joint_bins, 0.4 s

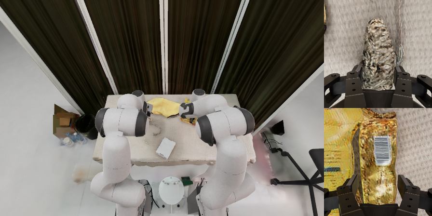R joints 20 23 -12 -128 9 150 69, 542 -184 53, 0 -1 -100, -92 39 0, 56. L joints -15 28 10 -124 -10 151 58, 559 210 26, 0 0 -100, -98 17 0, 39. Camera -115 26 1169, 56 2 -82, 1 -100 -2

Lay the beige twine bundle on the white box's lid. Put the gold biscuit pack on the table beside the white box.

128 128 128 128 128 128 128 168 128 128 128 128 128 128 128 1
